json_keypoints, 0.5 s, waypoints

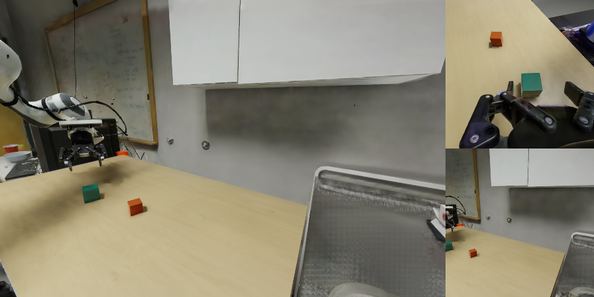R 478 183 118, -28 -71 -64, -93 37 0, 88. Camera 197 -596 365, 84 48 -24, 50 -87 2
{"arm": {"points": [512.3, 267.9, 195.0, 528.8, 162.7, 117.5, 427.9, 202.4, 118.0]}}

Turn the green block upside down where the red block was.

{"arm": {"points": [512.3, 266.4, 194.8, 528.9, 161.1, 117.4, 428.0, 200.8, 117.7]}}
